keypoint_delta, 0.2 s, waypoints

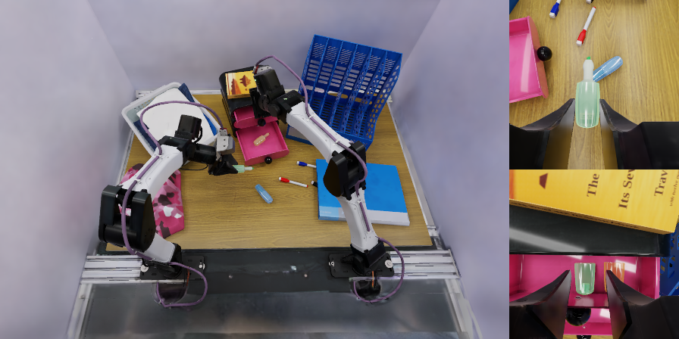R 24 778 681, -24 65 72, 95 0 32, 37. L -64 795 451, 90 43 3, 4 0 -100, 26. Camera 953, 0 87 48, 100 0 0

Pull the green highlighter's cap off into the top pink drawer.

R508467479499504497508501500 L501500499498500525500500474
